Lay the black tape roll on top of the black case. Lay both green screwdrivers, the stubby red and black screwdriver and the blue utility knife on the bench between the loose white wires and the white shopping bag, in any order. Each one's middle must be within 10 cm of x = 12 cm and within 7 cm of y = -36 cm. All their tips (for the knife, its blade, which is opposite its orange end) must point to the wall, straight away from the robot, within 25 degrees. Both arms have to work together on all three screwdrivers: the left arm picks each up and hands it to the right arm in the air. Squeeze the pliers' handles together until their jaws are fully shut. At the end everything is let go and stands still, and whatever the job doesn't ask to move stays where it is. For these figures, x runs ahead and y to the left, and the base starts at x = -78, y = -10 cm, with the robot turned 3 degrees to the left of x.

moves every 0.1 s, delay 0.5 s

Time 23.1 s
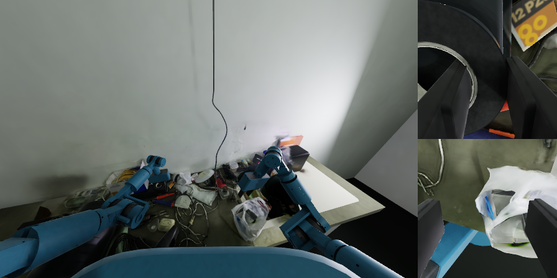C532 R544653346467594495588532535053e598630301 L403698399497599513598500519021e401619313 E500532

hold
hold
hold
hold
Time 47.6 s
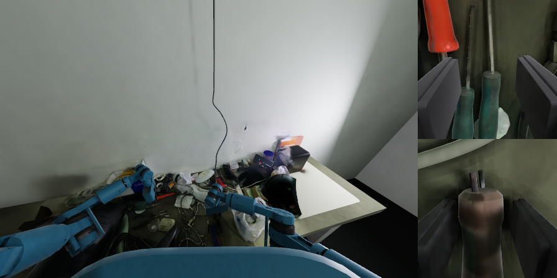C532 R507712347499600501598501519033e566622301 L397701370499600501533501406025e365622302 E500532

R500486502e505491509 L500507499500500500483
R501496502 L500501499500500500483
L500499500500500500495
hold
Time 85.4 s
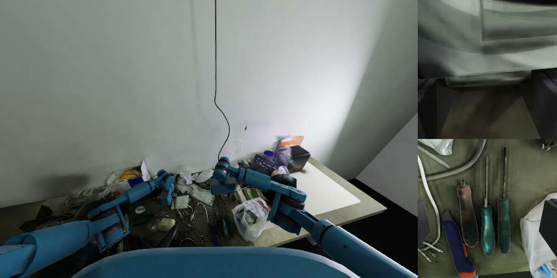C532 R516674357499600502599501510071e579609315 L424714374499600500501500400040e389624309 E500532

L504498502
L506499502500505499500
L499499499e497501499
hold
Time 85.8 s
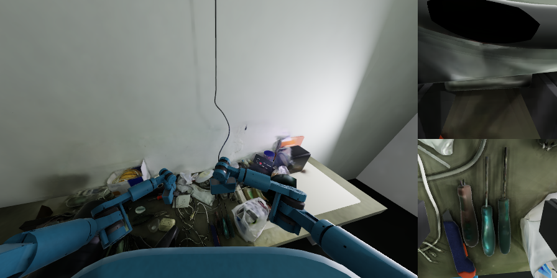C532 R516674357499600502600501510071e579609315 L425715375498600499495499400040e391623310 E500532

hold
hold
L500498500
L500496500
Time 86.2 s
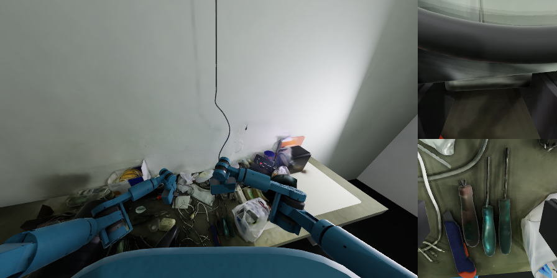C532 R516674356498600502600501510071e579609315 L426714376499600500493500400040e391623311 E500532

L501497500
L502498501
L503498502500501500500
L503499503500502500500
L503500503
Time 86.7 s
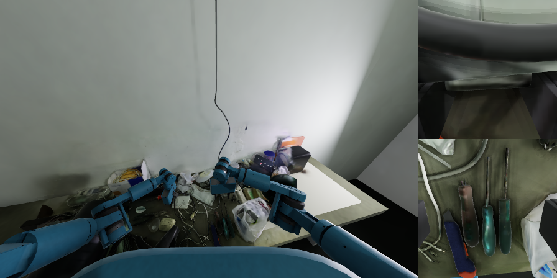C532 R516674356498600502600501510071e579609315 L426714375499600500493500400040e391623311 E500532

L503499502500502500500
L502499501
hold
hold
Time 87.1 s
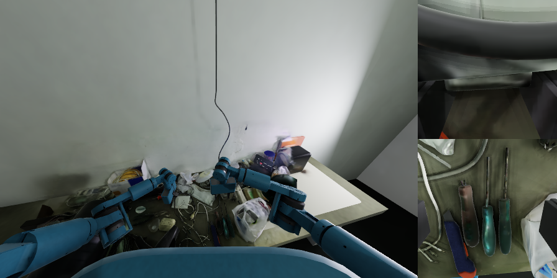C532 R516674356498600502600501510071e579609315 L426713376499600499492499400040e391622311 E500532

hold
L502499501
L502499502500501500500
L502499502
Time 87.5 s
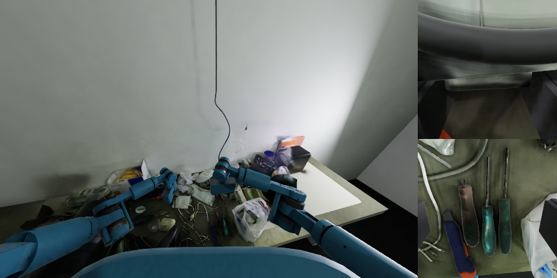C532 R516674356498600502600501510071e579609315 L427713376499600499490499401040e392622312 E500532

L503500502500502500500
L503500502
L503499502
L502499501
hold
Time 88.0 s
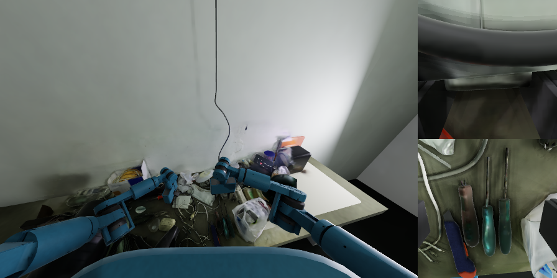C532 R516674356498600502600501510071e579609315 L427713377499600499489499401040e393621312 E500532

hold
hold
L500501500
L500502500
